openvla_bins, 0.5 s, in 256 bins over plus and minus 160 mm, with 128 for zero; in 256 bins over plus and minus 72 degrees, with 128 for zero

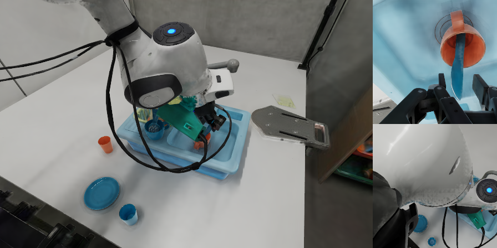R 72 2 614, 27 46 85, -73 -48 49, 42. Camera 545, 0 -71 -70

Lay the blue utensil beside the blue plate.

128 129 128 128 128 128 123
